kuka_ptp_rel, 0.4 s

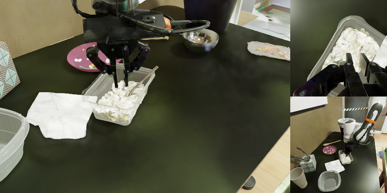R joints -8 17 12 -143 -9 159 42, 467 49 104, 1 0 -100, 50 87 1, 19. Camera 67 311 435, 60 -50 -62, -65 -76 -1

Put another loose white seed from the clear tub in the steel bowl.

PTP_REL {A1 0.24, A2 0.04, A3 -0.24, A4 0.07, A5 0.20, A6 -0.02, A7 -0.12}
GRIP(19.9)
